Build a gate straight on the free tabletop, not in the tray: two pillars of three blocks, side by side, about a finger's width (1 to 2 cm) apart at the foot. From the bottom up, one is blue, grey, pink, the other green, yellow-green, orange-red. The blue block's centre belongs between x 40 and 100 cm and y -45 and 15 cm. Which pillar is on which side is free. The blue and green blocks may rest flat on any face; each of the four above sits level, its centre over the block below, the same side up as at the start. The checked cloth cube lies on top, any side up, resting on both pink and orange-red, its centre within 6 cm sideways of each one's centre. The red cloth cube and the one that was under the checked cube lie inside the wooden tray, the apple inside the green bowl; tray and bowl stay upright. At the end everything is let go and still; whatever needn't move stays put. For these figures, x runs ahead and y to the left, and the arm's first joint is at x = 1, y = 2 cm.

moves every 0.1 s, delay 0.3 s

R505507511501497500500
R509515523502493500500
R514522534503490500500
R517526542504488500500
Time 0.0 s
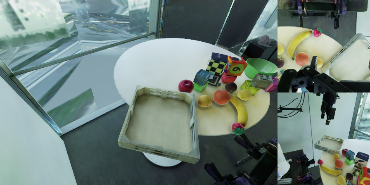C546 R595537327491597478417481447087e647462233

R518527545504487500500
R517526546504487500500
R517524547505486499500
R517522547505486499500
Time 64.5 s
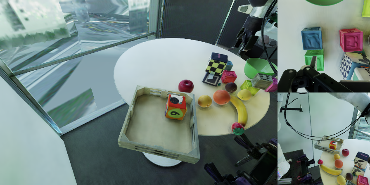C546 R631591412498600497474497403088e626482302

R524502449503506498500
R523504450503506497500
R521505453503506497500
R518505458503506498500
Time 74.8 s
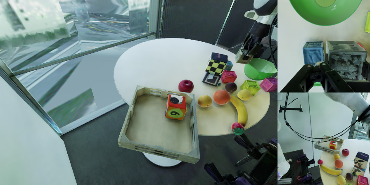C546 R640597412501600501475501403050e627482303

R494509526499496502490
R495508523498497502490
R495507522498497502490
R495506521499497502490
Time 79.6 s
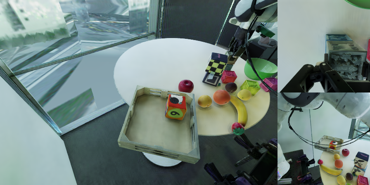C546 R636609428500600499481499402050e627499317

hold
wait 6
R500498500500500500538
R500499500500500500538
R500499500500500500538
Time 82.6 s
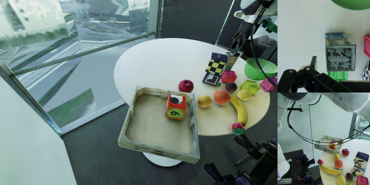C546 R637600426499600502470501404088e628494313

R504499467498529499500
R505500470500529499500
R505501472501529499500
R505502472501530498500
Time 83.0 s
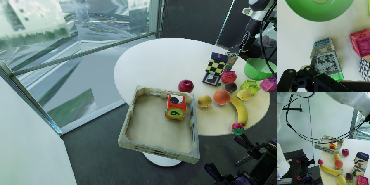C546 R638596417499600499447499415088e627486307

R505503473501530498500
R505504474501530498500
R505504474501529499500
R506505475501529499500
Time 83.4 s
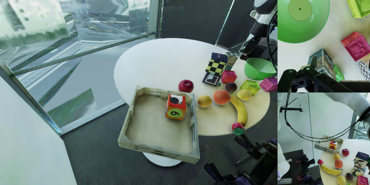C546 R640597408499600499426498433088e626481302

R506505475501529499500
R506506476501529499500
R505506476501529498500
R505507477501530498500
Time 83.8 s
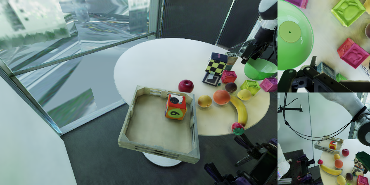C546 R641600400499600499411498455088e625477297

R505507477501530498500
R505508478502529499500
R506507480502528499500
R506506482502525499500
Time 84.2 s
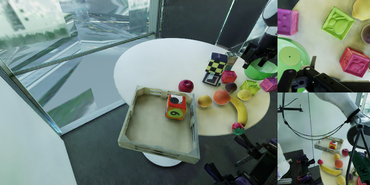C546 R643603392499600498402499481088e625475293

R505504486501522498500
R503500493501515498500
R503499497501513498500
R503499499502512498500
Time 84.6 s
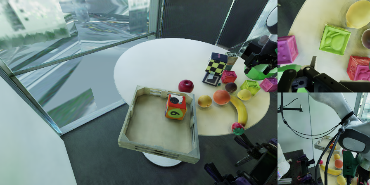C546 R644607384499600499400499506088e625473290

R504500499502512499500
R504500499502512499500
R504500499501512499500
R504500499501511498500
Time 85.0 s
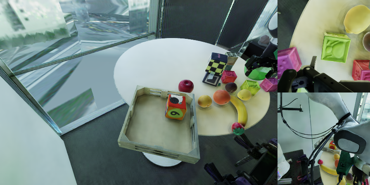C546 R644608381499600499401499517088e625472289

R503498502501509498500
R502497504502506498500
R502496507502505498500
R503495508502504498500
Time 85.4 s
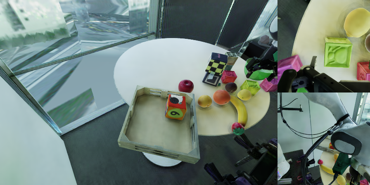C546 R645610378499600498403499526088e625471288

R503495508501503499500
R503495508501503499500
R502496507501503499500
R501497507
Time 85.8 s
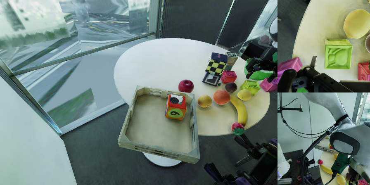C546 R645610378499600499404499528088e625471287

R501498506
R501499505
R501501503
R501502501
